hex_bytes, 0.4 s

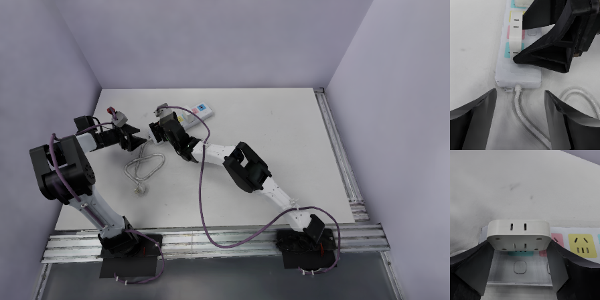R -260 793 588, -60 19 78, 79 0 61, 65. L -339 775 526, 76 29 58, 61 -3 -79, 61. Camera 857, 1 86 51, 100 -2 0

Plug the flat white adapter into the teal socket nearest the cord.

8048027FF80B8087F3B908008008008008008004FE
